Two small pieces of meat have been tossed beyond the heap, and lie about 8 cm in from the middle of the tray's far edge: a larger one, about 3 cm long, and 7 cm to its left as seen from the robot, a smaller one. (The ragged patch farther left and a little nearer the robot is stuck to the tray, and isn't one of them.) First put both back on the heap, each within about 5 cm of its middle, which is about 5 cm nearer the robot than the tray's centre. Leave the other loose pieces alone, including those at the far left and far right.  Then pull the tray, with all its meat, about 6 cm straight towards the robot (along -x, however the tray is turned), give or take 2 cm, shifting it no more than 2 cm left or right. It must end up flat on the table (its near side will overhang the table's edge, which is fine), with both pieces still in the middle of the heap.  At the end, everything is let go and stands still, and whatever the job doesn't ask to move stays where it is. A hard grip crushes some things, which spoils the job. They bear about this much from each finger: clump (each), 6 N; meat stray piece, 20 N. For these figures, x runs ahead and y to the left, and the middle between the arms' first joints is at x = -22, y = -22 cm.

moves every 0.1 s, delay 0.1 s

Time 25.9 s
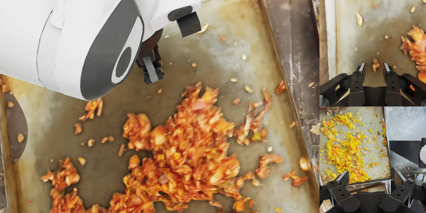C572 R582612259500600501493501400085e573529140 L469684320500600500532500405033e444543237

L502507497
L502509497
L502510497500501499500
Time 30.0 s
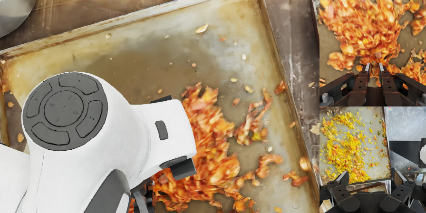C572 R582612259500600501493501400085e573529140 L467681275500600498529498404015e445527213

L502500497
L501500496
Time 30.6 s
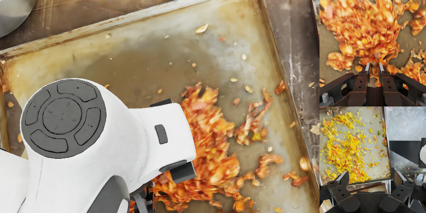C572 R582612259500600501493501400085e573529140 L467681274501600499529499404015e445527213

L501498500
L500498500
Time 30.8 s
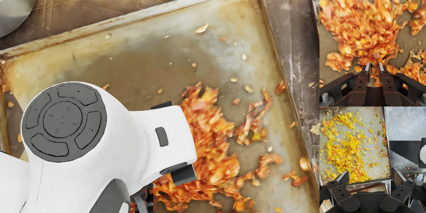C572 R582612259500600501493501400085e573529140 L468682274501600499529499404015e445527213

L499498501
L499498501
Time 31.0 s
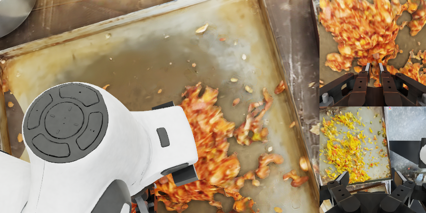C572 R582612259500600501493501400085e573529140 L468681274501600499529499404015e445527213

L499498500
hold
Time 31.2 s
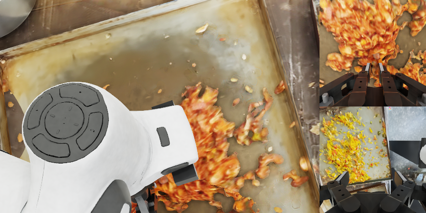C572 R582612259500600501493501400085e573529140 L468681274501600500529500404015e445527212

hold
hold
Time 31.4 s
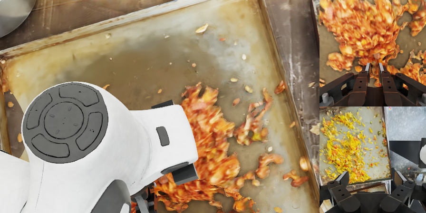C572 R582612259500600501493501400085e573529140 L468681274501600500529500404015e445527212

L499500499500500500523
L499500500500500500523
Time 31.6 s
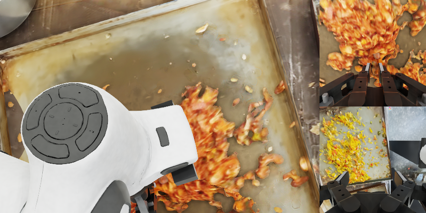C572 R582612259500600501493501400085e573529140 L468681274500600500529500404017e445527212

L500493505500500500520
L500485510500500500511
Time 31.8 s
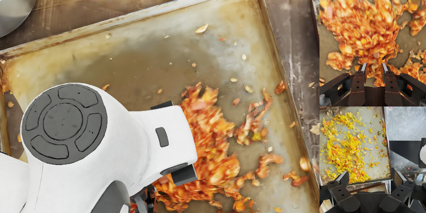C572 R582612259500600501493501400085e573529140 L468681274500600500529500404031e445527212

L501481532
L502479553
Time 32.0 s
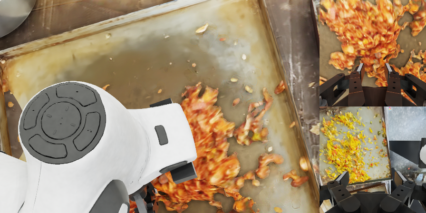C572 R582612259500600501493501400085e573529140 L468679275500600501530501404038e445526211

L503485573
L504493585498502500500
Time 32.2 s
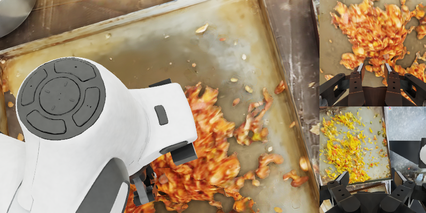C572 R582612259500600501493501400085e573529140 L468674285500600503530503405037e445526211

L504504590496503499500
L504513592495504499500
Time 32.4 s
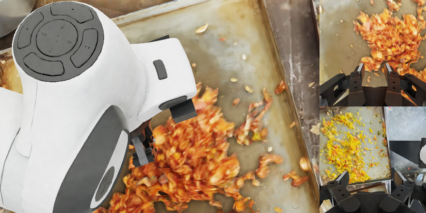C572 R582612259500600501493501400085e573529140 L468671294499600504530504405037e445527214

L505518592495505499500
L505520592495505499500
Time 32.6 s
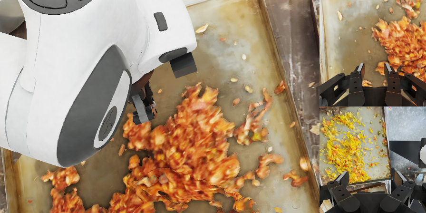C572 R582612259500600501493501400085e573529140 L469670307499600504530504405037e444531221

L505521585496505499500
L506521578496505499500
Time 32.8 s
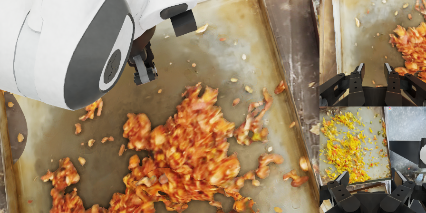C572 R582612259500600501493501400085e573529140 L469670319500600503528503404037e444536228

L505523565496504500500
L505524554496504500500
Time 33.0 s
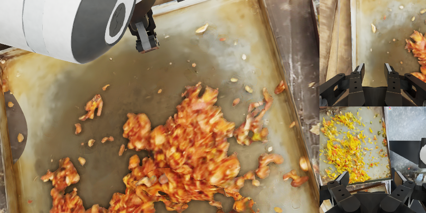C572 R582612259500600501493501400085e573529140 L470671329500600503527503404037e444541235

L503525539496503500500
L502525527496503499500
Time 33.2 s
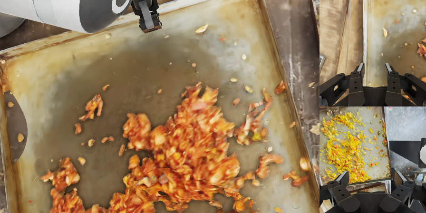C572 R582612259500600501493501400085e573529140 L470673336500600503526503404037e445545240

L501521517497502499500
L499517510497502499500
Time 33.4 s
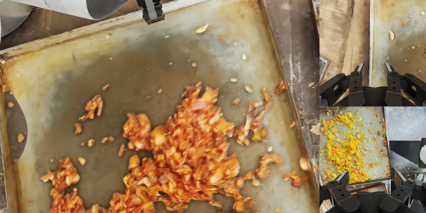C572 R582612259500600501493501400085e573529140 L471675340500600503526502403037e445548243

L499512506497502500500
L499510505497502500500
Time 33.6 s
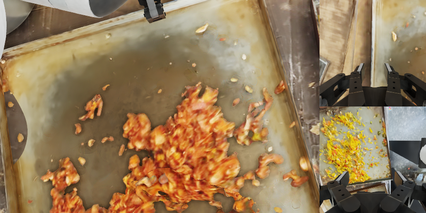C572 R582612259500600501493501400085e573529140 L471677341500600502526502404037e445550244

L499509504497502500500
L499509504497502500500
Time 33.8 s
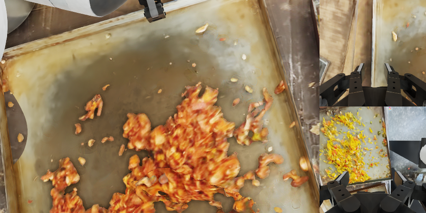C572 R582612259500600501493501400085e573529140 L471677341500600502526502403037e445550244

L499509504498502499500
L499508503
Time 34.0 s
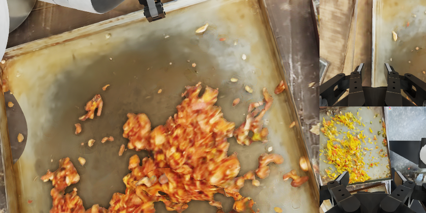C572 R582612259500600501493501400085e573529140 L471677341499600501525501403037e445551245

L500505502
hold
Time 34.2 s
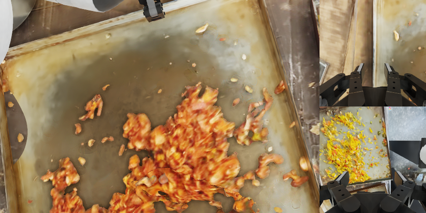C572 R582612259500600501493501400085e573529140 L471679342499600500524500403037e445552246

L501498500
L501497499
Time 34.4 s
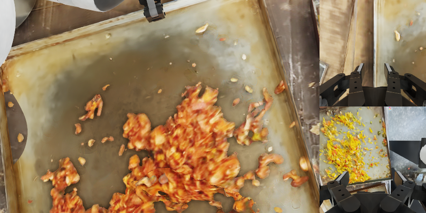C572 R582612259500600501493501400085e573529140 L471680342500600500524500403037e445553246

L501497498
L501498498
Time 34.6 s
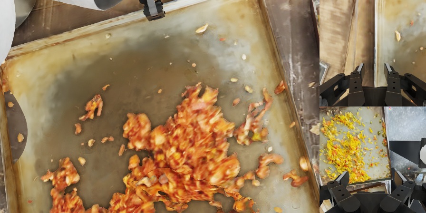C572 R582612259500600501493501400085e573529140 L471680342500600500524500403037e445553246

L500498497
L500498497
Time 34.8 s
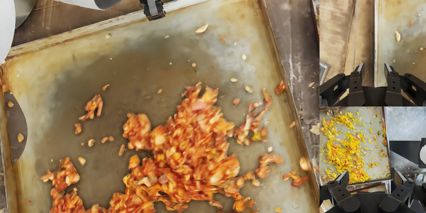C572 R582612259500600501493501400085e573529140 L471680342500600500524500403037e445553246

L500498498
L500498498
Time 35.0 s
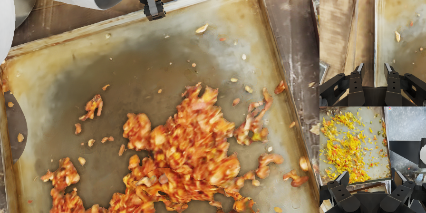C572 R582612259500600501493501400085e573529140 L471680342500600500524500403037e445553246

L500498498
L500503497
L501507497
L501512496
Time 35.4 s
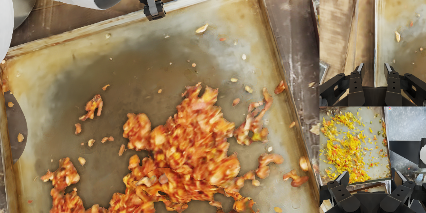C572 R582612259500600501493501400085e573529140 L471680342500600500524500403037e445553246

L501516497
L502517499
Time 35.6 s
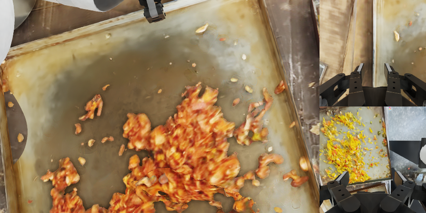C572 R582612259500600501493501400085e573529140 L471681341500600499524499403037e445553246

L502516502
L502513504502500500463
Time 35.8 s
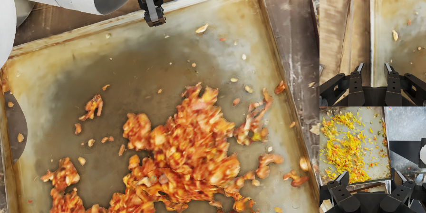C572 R582612259500600501493501400085e573529140 L471682340500600498524498403037e445553246

L502510505502500500463
L502507506502500500466
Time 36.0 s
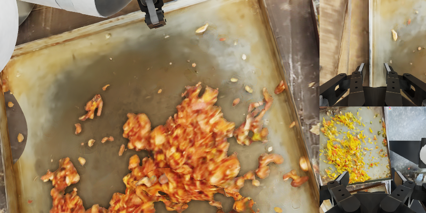C572 R582612259500600501493501400085e573529140 L471683340500600498524498403026e445554247

L502506506503500500474
L502506506502500500483
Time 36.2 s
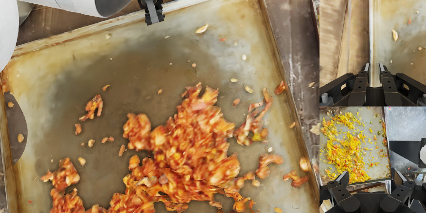C572 R582612259500600501493501400085e573529140 L471683340500600498524498403012e445554247

L502506503501500501492
L502505500
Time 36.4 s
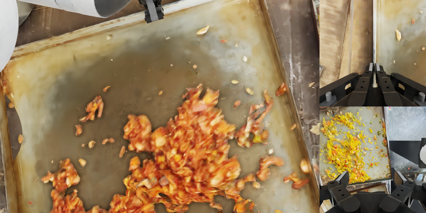C572 R582612259500600501493501400085e573529140 L471683341501600499523499403004e445554247

L502503499
L501502494
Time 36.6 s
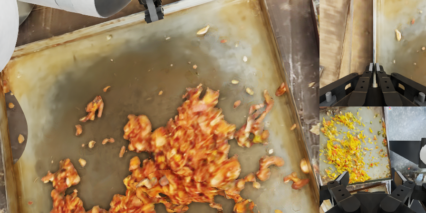C572 R582612259500600501493501400085e573529140 L471683341501600499523499403004e445554247

L501500489
L500500481
L500499473
L499500466
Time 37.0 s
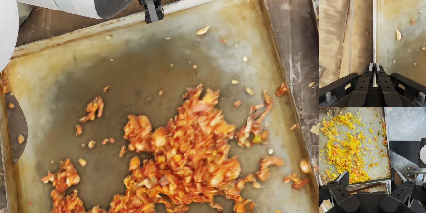C572 R582612259500600501493501400085e573529140 L471683341501600500523500403004e445553247

L498500460
L498501459
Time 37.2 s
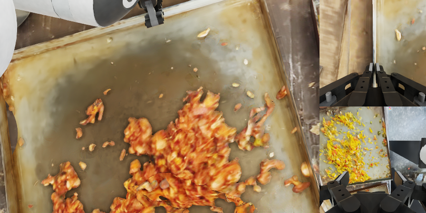C572 R582612259500600501493501400085e573529140 L471683339501600501523501403004e445552246

L497502460
L497502465
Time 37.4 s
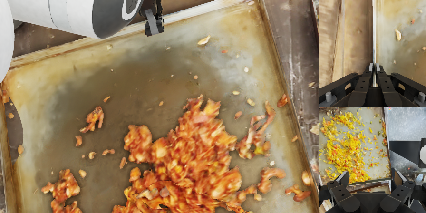C572 R582612259500600501493501400085e573529140 L471683336501600501523501403004e445550244

L497503469
L497503474
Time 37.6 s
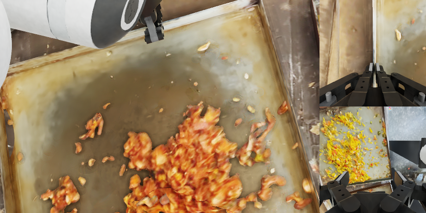C572 R582612259500600501493501400085e573529140 L471683334501600501523501403004e445549243

L497503478
L497503480
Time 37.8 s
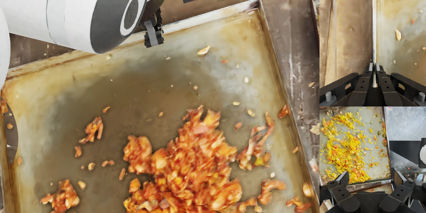C572 R582612259500600501493501400085e573529140 L471683332501600501523501403004e445548242

L498503481
L498503483
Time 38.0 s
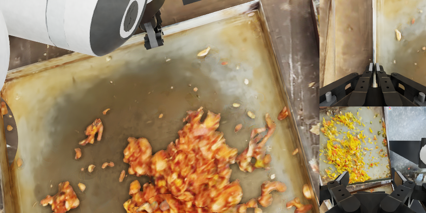C572 R582612259500600501493501400085e573529140 L471683332501600501523501403004e445548242

L498503485
L498503488
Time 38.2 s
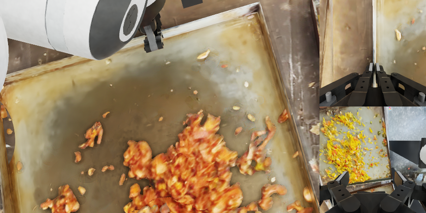C572 R582612259500600501493501400085e573529140 L470683330501600501523501403004e445547242

L498503490
L499503492
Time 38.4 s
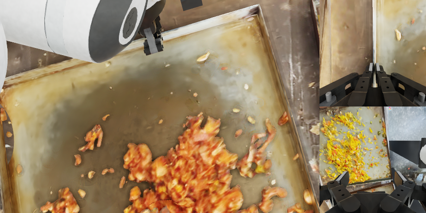C572 R582612259500600501493501400085e573529140 L470683329501600501524500403004e445547241

L499503493
L499503494
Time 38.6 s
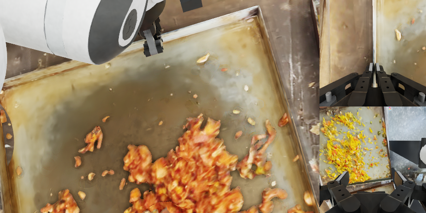C572 R582612259500600501493501400085e573529140 L470683329501600500524500403004e445547241

L499503495
L499503495
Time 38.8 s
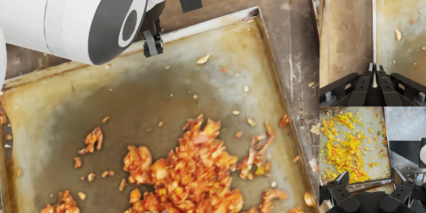C572 R582612259500600501493501400085e573529140 L470683329501600500524500403004e445547241

L499503496
L499503496
L499503497
L499503497
L499503497
L499503497
L499503497
L499503497
L499503497
L499503497
L499503497
L499503497500500500536
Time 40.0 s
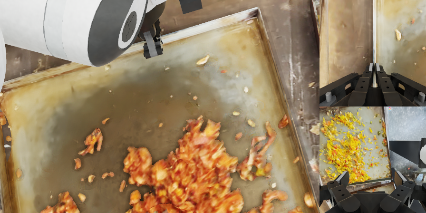C572 R582612259500600501493501400085e573529140 L470683328501600500524500403004e445546241

L499504497500500500536
L500504498500500500534
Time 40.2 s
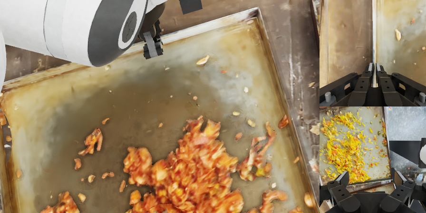C572 R582612259500600501493501400085e573529140 L470683328500600500524500403010e445546241

L499501502500500500526
L500489508501500500517
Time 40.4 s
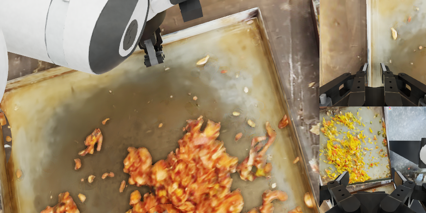C572 R582612259500600501493501400085e573529140 L470685325500600498525498403027e445546241

L500478513502500500509
L501460516
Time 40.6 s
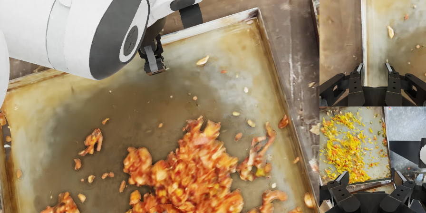C572 R582612259500600501493501400085e573529140 L470686324500600497525497403039e445546240

L501444516
L501439514
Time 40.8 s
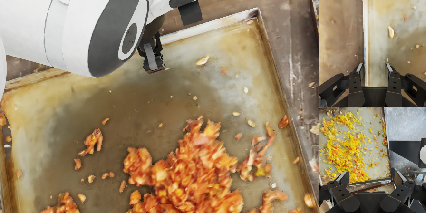C572 R582612259500600501493501400085e573529140 L470683324500600498525498403040e445545239

L502440513
L503451511
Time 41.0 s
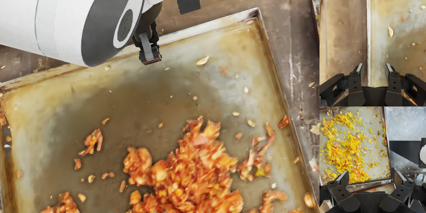C572 R582612259500600501493501400085e573529140 L469676325499600499525499403040e445542236

L503463509
L502475509
